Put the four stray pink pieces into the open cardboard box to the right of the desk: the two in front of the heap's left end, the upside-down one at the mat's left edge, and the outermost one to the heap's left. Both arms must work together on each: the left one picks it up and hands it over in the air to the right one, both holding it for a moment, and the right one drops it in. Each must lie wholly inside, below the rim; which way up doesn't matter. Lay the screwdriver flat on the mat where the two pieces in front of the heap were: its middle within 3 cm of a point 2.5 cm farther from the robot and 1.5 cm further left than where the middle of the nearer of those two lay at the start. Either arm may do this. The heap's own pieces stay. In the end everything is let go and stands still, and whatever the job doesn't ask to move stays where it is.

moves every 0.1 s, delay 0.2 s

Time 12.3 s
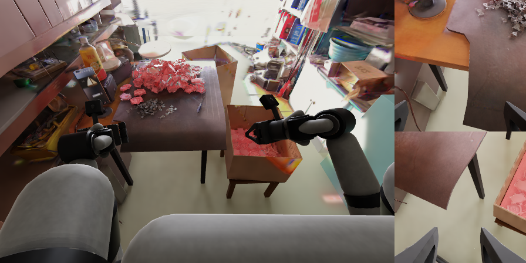C546 R547611356454571553587523544037e591597261 L425613359480562575597501526089e457608252

B521497500
B521497500
B521496500
B521496500
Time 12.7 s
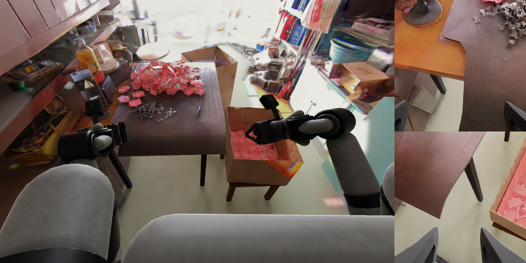C546 R544610359454571554587523543037e588596263 L422612363481562576597501524089e454607256

B521496500
B522496500
B522497500
B522497500
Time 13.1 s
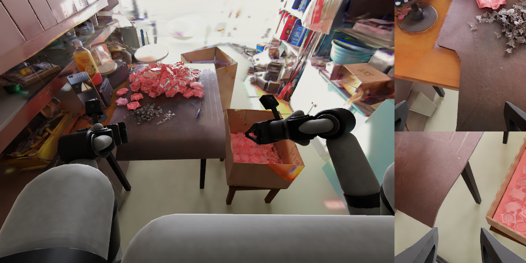C546 R548609357454571553586523545037e593595262 L426612359480562575597501526089e459606252

B521497500
B521496500
B521496500
B521496500
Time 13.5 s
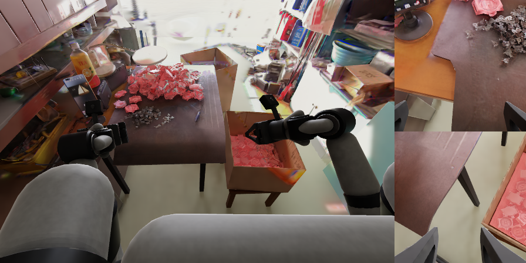C546 R545607354454571553586523545037e590594259 L424610357480562575597501526089e456605250

B521496500
B521496500
B521497500
B521497500
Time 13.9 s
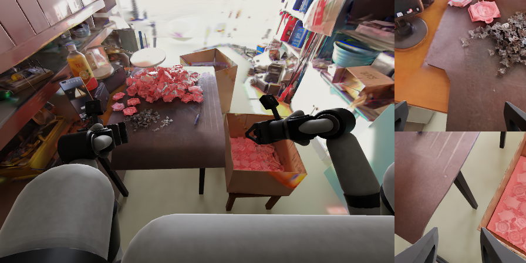C546 R544609355454571553587523544037e589595260 L422611358480562575597501526089e454606251

B521497500
B521496500
B521496500
B521496500
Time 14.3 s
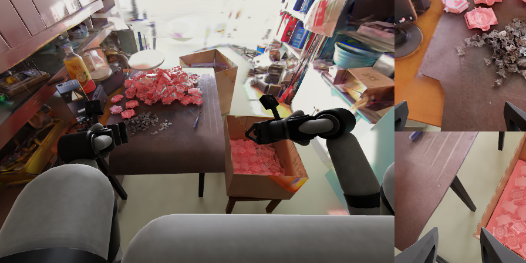C546 R547612355454571553586523545037e592598259 L425615357480562575597501526089e457609250

B521496500
B521497500
B521497500
B522497500
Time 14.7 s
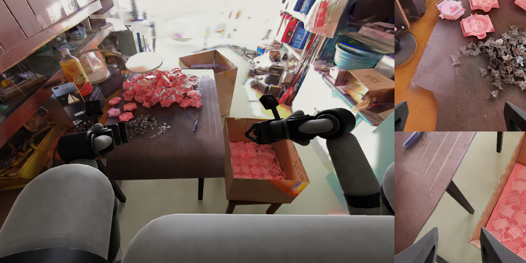C546 R546612355454571553587523544037e591598259 L425615358480562576597501525089e457609251

B522496500
B522496500
B521496500
B521496500
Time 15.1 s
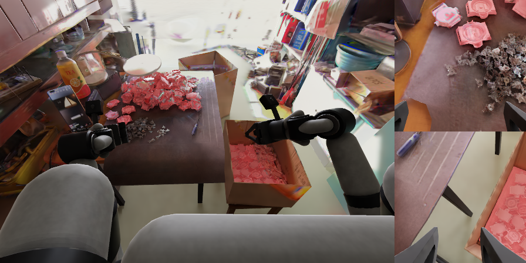C546 R548611358454571553587523544037e593597262 L426614360480562575597501525089e459608253

B521497500
B521497500
B521497500
B521496500
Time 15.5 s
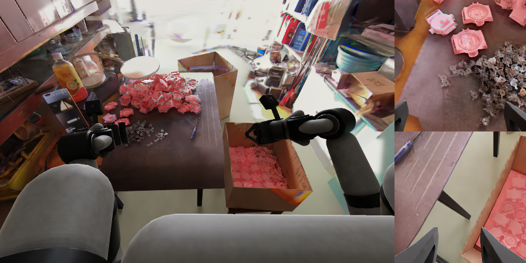C547 R547614356454571553586523545037e592600260 L425617358480562575597501526089e458611251

B521496500
B521496500
B521496500
B521497500
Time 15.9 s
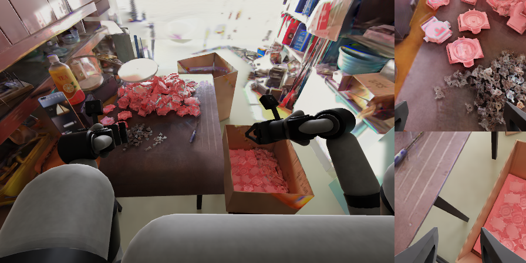C546 R543609355454571553587523544037e587596259 L421612358480562575597501525089e453607251

B521497500
B521497500
B522496500
B522496500
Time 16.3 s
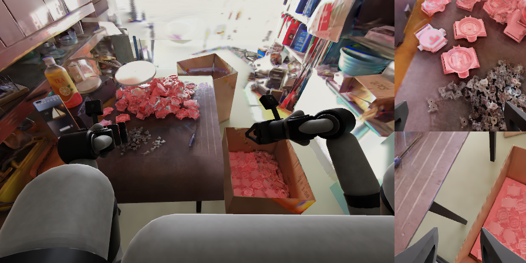C545 R548609358454571553587523544037e592596262 L426612361480562576597501525089e458606254

B522496500
B521496500
B521496500
B521497500
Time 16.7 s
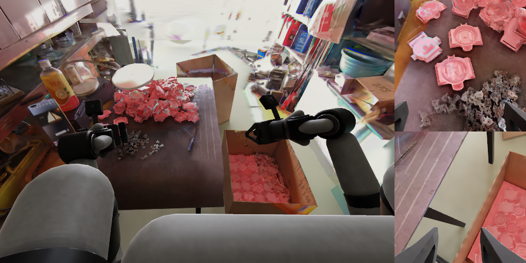C546 R546610353454571553587523544037e591596257 L425613356480562576597501525089e456607249

B521497500
B521497500
B521496500
B521496500
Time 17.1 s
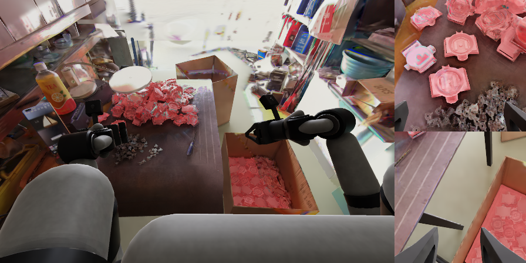C546 R546608359453571553586523545037e592594263 L424611360479562575596501527089e458605253

B516497500
B512498500
B507499500
hold
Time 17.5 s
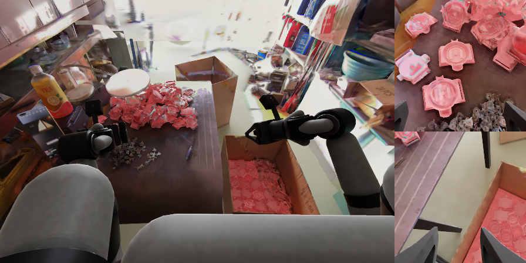C546 R549613357454571553587523544037e593599261 L427615361480562576597501525089e459610253

hold
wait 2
L500501500499498499500
L499501500497496498500
L498503499493491496489
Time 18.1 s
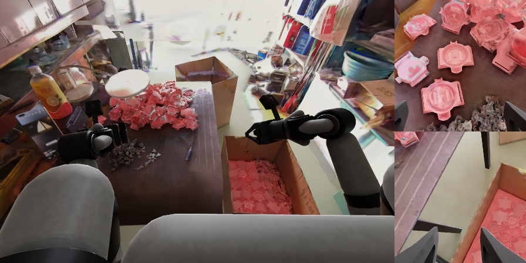C546 R549613357454571553587523544037e593599261 L427615360480562575597501525089e460610255

L498506499490488494489
L499506500489486493494
L498505500488485494500
L500505501489485494500
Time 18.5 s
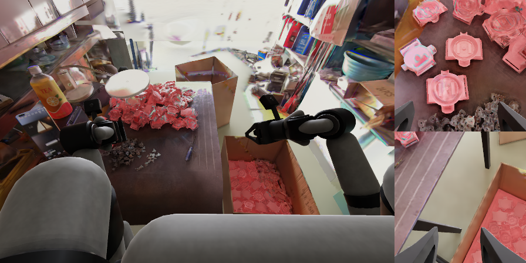C546 R549613357454571553587523544037e593599261 L426617359474571566593499537077e465609262

L500506501490486493500
L499505501492491495500
R501498500 L497501502496495497500
L497503501497497499500
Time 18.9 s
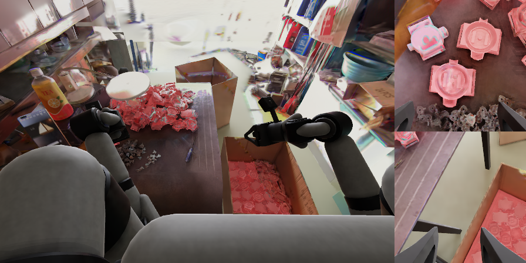C546 R549615357454571554587523544037e594599260 L425623360469581549584499554077e474606274

L497507499497496499500e511492509
R500502500 L498505500498498499500e511493507
L502502504
L504501504
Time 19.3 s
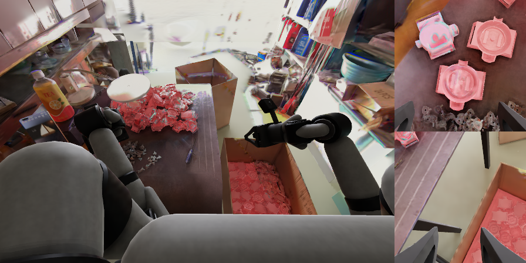C546 R545614353454571553587523544037e591597256 L418624355466584543580502560077e474603274

L503502501
L503500501
L503500501
L502500501
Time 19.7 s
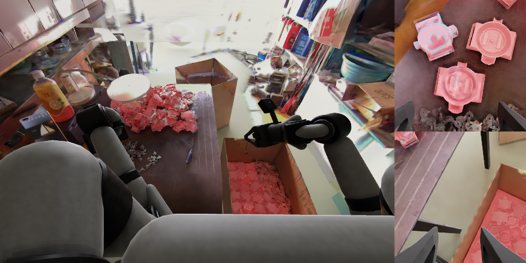C546 R545615353454571553587523544037e591597256 L419624356467584544580500559077e475602275

L503500501
L502500501
hold
hold
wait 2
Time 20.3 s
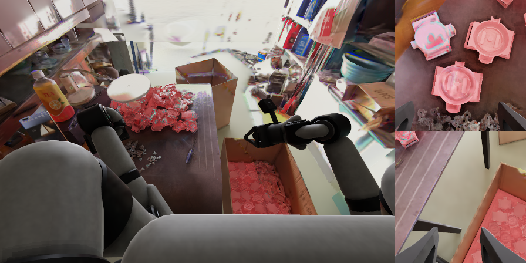C546 R545615353454571553587523544037e591597256 L419625356468584544581500559077e475602275

L498504503
L496510505
L494512506
L493509505
L492507504500498501500e506495506
L492505503e507495506
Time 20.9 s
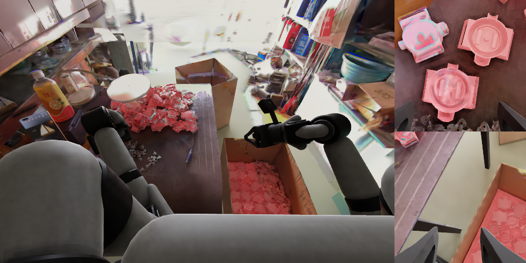C546 R545615353454571553587523544037e591597256 L420630359469585544581499558077e475602276

L497504504
L497503504
L495504502
L495505502
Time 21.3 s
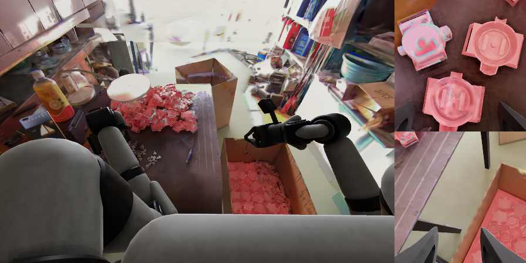C546 R545615353454571553587523544037e591597256 L417632360467584542580501559077e476601277

L495503502
L496500501500500501460
L496498500501500501460e504497503
L498498500501500500465e504497502
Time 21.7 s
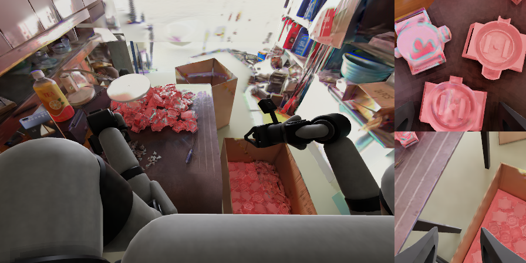C546 R545615353454571553587523544037e591597256 L417634360468585542580501559065e476600278

L499498500501499500471
L498498500500499500471
L497498499500499501471
L498498499
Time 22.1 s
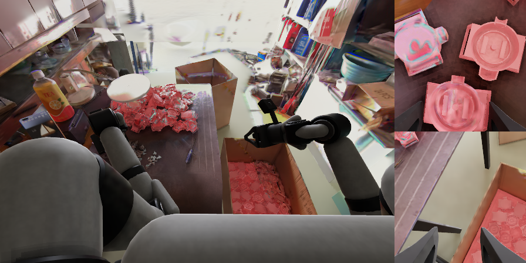C546 R545615353454571553587523544037e591597256 L417634361468584543581500559059e477600278

hold
hold
hold
hold
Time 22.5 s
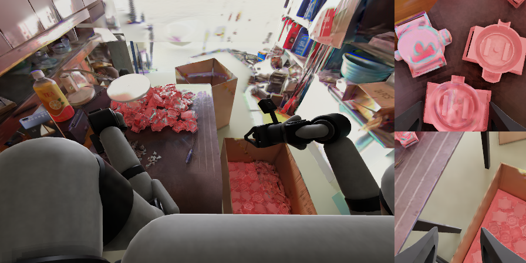C546 R545615353454571553587523544037e591597256 L416634361467584543580501560059e477600278

R497498500499499501500 L501495499
R494498500499498502500 L502491497
R486496500499496504500 L508483495502502500490
R481493500499495504500 L513480492503505500490
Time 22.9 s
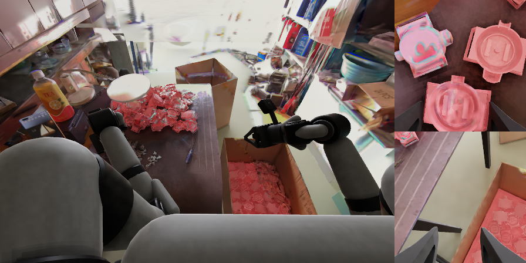C546 R545615353453571552586524544037e591597256 L416633361467584543580501560059e477600278

R478491501498495505500e504492512 L523485493506510500490
R477490500498495506500e505490513 L527491493509512501490
R480490502499495505500 L533498493510515501490
R480492501499495504500 L533499493511516501490
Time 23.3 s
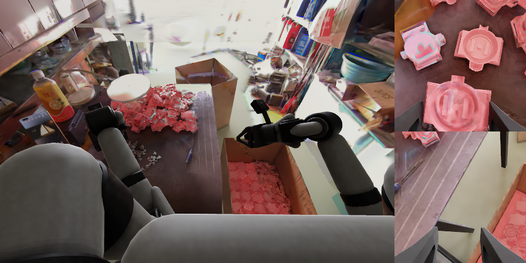C546 R537615352445569546581531549037e591595259 L422625359469580552584498553059e477604272

R477491500498494505500 L533498494512516501490
R475490500498494507500 L534497494512516502490
R476489501498494506500e501491513 L535497494512516502490
R476490500498494506500e502490513 L536497494512517501490
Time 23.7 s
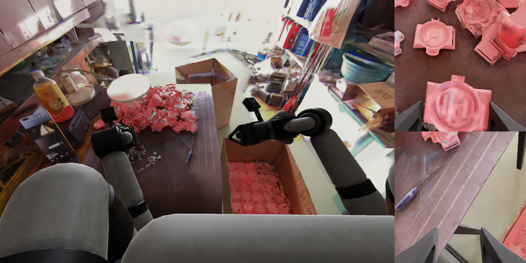C546 R529614352439568541576536554037e591593263 L434623357480569570594492534059e475609255

R478489501499495505500 L535497494512516501490
R480491501499495505500 L532497492511516503490
R475490499498494507500 L529498491511515504490
R476489501499494506500 L531497492511516504490
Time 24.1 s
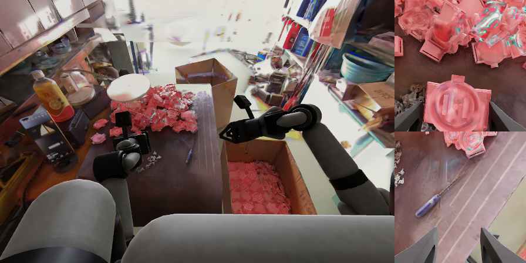C546 R520612352430564533568544558037e591591268 L450620356500551586599488507059e463610236

R477489502499495506500e498490515 L535497492511516503490
R476489501499495506500e498490515 L537497492511517503490
R478489501498495505500 L537498492511517502490
R478490501498494506500 L535499493511516502490
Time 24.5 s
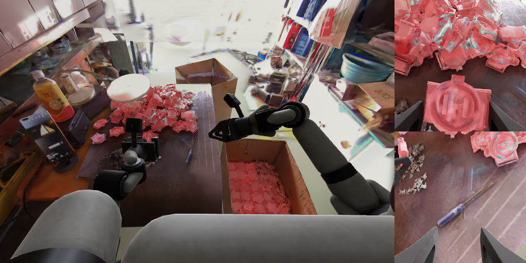C546 R510610352423559526560551562037e589590273 L462617354516535592599494485059e448605226

R476488500498494506500 L531500493510514502490
R480489501499495505500 L526501494508512501490
R488492501500497503500 L516502495504508501490e485491501
R489493501500497503500 L514502496503507501490e483491503
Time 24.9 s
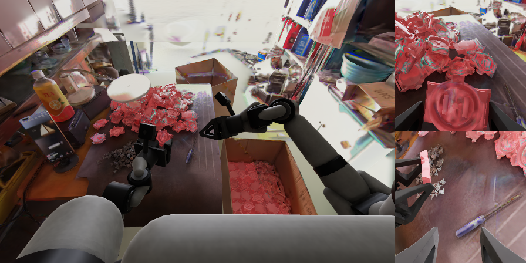C546 R503608351418555518552556564037e587588276 L472615353531522592595499468059e443602222

R487493501500497503500 L514501497503507501490
R489492501500498502500 L512499498503505500490
R491492502500498502500 L510499499502504500490
R491494501 L510500498502505501490e489494505
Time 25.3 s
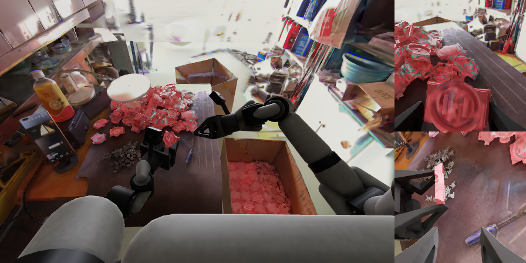C546 R499607351416552515548559565037e586587279 L477615351539517591592502460059e439600223

R490494500500498502500 L510500498503505501490e487492507
R491494501 L508500499502504501490
R493494502500498502500 L508500499502503500490
R492494501500498502500 L509499499502504500490
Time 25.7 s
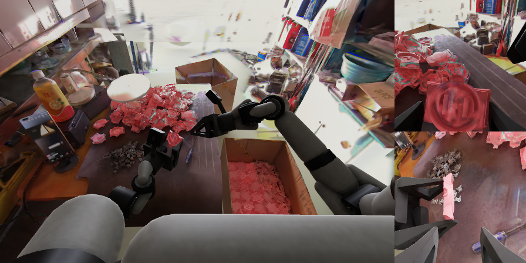C546 R496607351415550512545561566037e584587280 L481615351544513589589505455059e437598224

R493493502 L507500499501503500490
R495494501 L505501499e490494506
R497495502 L503501499e489493506
R498496501
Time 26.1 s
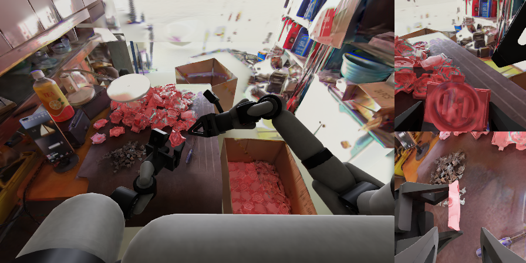C546 R494606351413549510543562566037e583587281 L483614350547511587587507452059e435598225

R498496501
R498495501
R498495501
R499496501
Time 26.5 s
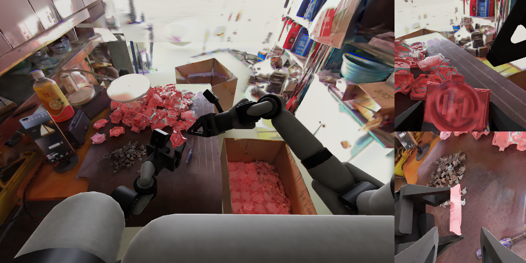C546 R494606351413549510543562566037e583587281 L483615350548511587587507451059e433597226

R499497500
R500498500
hold
R496501500499500501500
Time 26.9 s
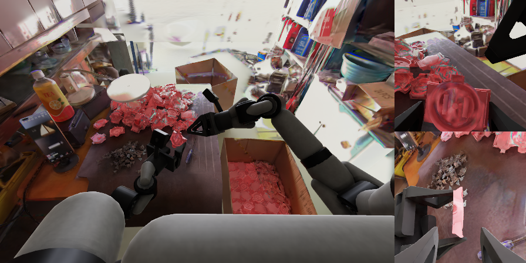C546 R494605351413549510543562566037e582587282 L483615350548511587587507451059e433597226

R493503501
R485508501498499502500
R480511503
R479509502 Le492494504
R482505502 Le491493505
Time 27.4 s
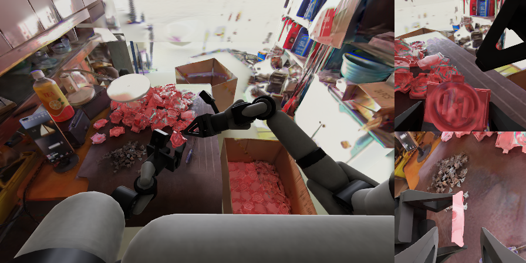C546 R489609352413548509541563565037e580587283 L483615350548511587587507451059e433596226

R490503503
R495502502 L500498500
R499500501500501500463
R500499500499501500463
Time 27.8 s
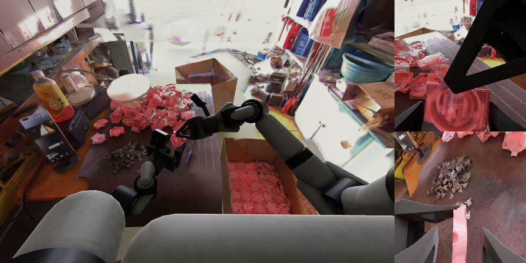C546 R484611352412547509541564565037e576588284 L483615350548511587587507451059e431595227

R500499500499500500477
R500500500500500500490
R500500500500500501490
R501500500499500500490
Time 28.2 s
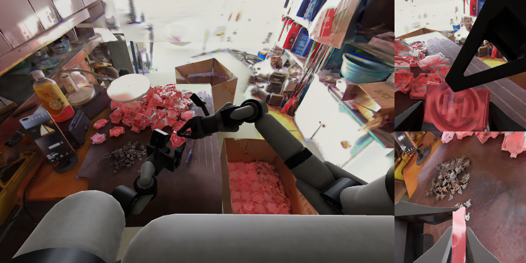C546 R483610352412547509541563565011e576588284 L483615350548511587587507451059e431595227

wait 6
L499498498501500500518
L498498496501500500518
R504499501500501499490 L491497490500500501516e487487494
R508498501 L485498485498500501500e482481490
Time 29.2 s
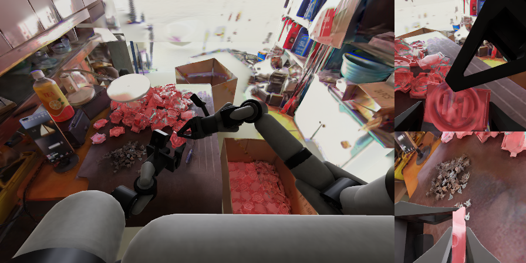C546 R484611352412547509541564565011e576588284 L483615350548511587587506451073e430594227

R521499502502503496490 L478499490496499503508
R533500502503505493490 L476502495493498503508
R531502502502505493490 L480502498494497503505
R530503500501504493490 L482502500494498503500e487485502
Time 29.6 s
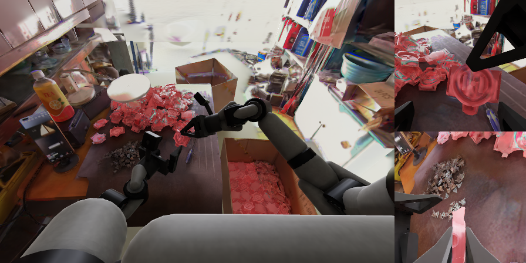C546 R491610354415551514547560565011e579588283 L475614347546515587588505453082e424589225

R533501500501504493490 L480504502492498503500e485484505
R539501503502505492490 L475502506492497505500
R526502501501504494490 L484502504495498503500
R524502499501503494490 L484501503495498503500
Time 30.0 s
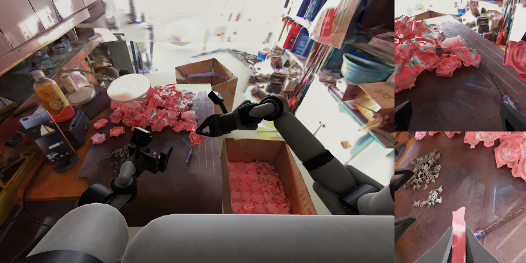C546 R504611356421558521557554562011e585587280 L468615348543525587589503455082e420585225

R530501501502504493490 L479502504494498503500
R540501503503505492490 L475501506493497504500
R527502500501504494490 L485503503494499503500e493491504
R524502498501503494490 L482502503494498503500e493490505
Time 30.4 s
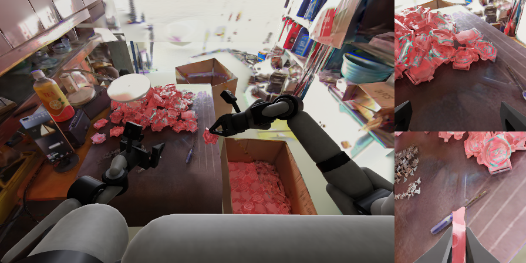C546 R514611357427563527564548560011e589586277 L462615349540531587590503457082e419583226

R529501501502504494490e517489493 L478501505493498503500
R538501503502505492490e521486491 L473502506493497504500
R528501503502504494490 L482502504495498503500
R522504502502503494490 L481500505495498503500
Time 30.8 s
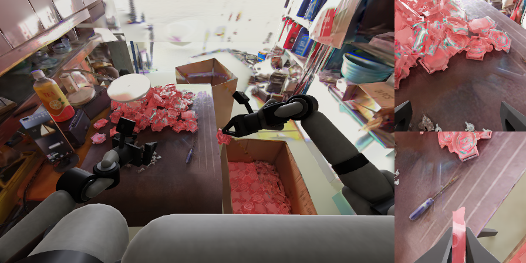C546 R526613358435569531571542557011e594584274 L455616351537539584592501460082e417580228

R525512500502504493490 L476501506492498503500
R531515502503506492490 L472499508493497504500
R528521503503506492490 L475498509493498504500
R521527501503504493490 L476499508493498503500
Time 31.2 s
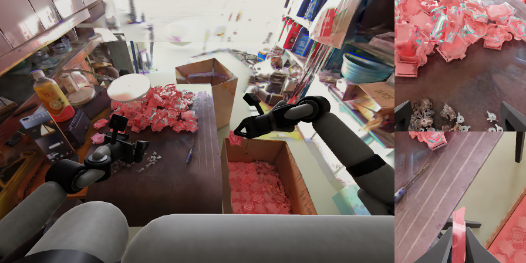C546 R536616359442573536577534553011e599582271 L447617353533547582593500463082e415578230

R519532500502504494490 L473497510493497504500
R513523498500503496490 L483497507496498503500
R512523498500503496490 L484498508496498503500
R514526501502503495490 L481500509494498502500
